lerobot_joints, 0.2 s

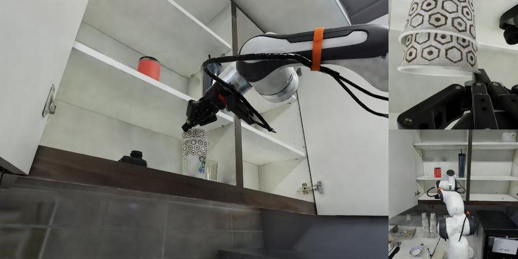R joints 6 0 6 -75 0 136 -6, 699 145 811, 84 18 -51, -25 97 -8, 2. Camera 207 505 542, 72 -57 40, -63 -77 4
{"j1.pos": 6.0, "j2.pos": 0.4, "j3.pos": 5.9, "j4.pos": -75.0, "j5.pos": -0.1, "j6.pos": 135.9, "j7.pos": -5.7, "grip.pos": 3}

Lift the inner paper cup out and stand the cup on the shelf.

{"j1.pos": 6.2, "j2.pos": 3.9, "j3.pos": 6.0, "j4.pos": -68.2, "j5.pos": -0.4, "j6.pos": 133.1, "j7.pos": -5.7, "grip.pos": 0}
